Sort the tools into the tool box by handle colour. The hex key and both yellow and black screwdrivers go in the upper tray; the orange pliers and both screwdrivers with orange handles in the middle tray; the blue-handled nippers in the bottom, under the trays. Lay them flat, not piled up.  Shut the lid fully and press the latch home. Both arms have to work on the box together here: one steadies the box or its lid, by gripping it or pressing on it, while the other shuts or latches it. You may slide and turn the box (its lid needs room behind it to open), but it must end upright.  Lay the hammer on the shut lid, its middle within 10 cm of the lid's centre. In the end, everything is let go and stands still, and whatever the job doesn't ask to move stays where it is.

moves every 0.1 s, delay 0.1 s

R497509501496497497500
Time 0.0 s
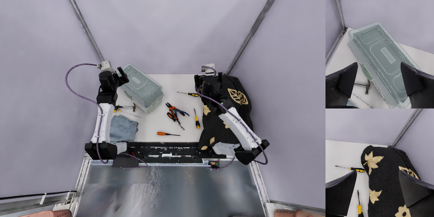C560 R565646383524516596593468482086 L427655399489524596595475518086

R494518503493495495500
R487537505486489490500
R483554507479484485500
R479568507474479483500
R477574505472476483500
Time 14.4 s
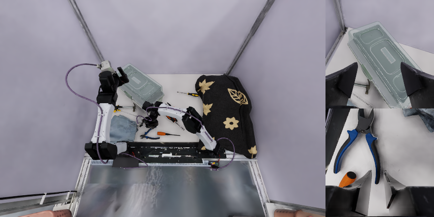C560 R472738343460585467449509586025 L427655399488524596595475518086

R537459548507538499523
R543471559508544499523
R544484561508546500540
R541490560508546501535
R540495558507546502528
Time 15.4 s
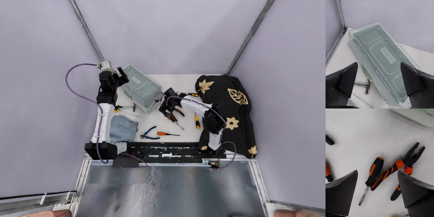C560 R504727374452586520540501592082 L427655399488524596595475518086

R535504538509538507500
R530502534509534508500
R523499529509529508500
R518497525509525508500
R511494522508518506500
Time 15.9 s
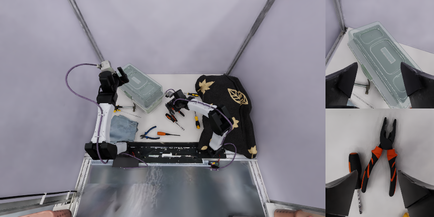C560 R517733381459582539571502571082 L427655399488524596595475518086

R505492518507512504500
R502490516507508502500
R502492514506507501500
R503493512505506500500
R503493511505506500500
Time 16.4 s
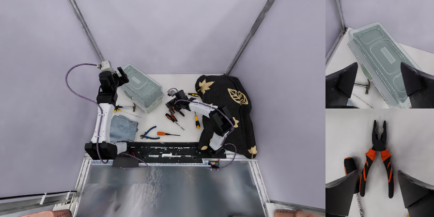C560 R519733383459580545576503564082 L427655399488524596595475518086

R503494510504505500500
R502495507503503500500
R501496505
R501498502
hold
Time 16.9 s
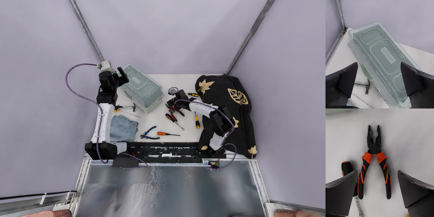C560 R519731386461578549579501561082 L427655399488524596595475518086

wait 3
R495507500
R491514499
R490525499
R492537498
R495549495
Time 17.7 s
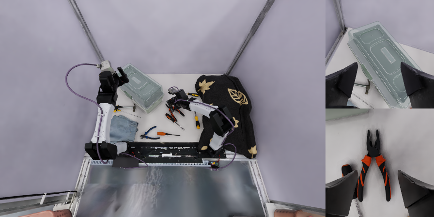C560 R518731387460575552580500560082 L427655399488524596595475518086

R497555493496500497500
R498543493497500498500
R497528495
R496518496
R496515496
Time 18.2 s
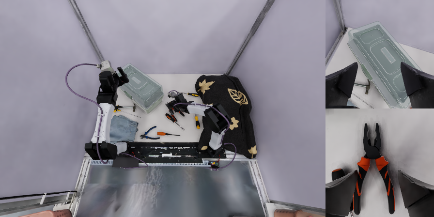C560 R518741387461576552580501560082 L427655399488524596595475518086

R498517494498499498500
R500518492497499497500
R502515493497499497500
R502509496498500498500
R501501499
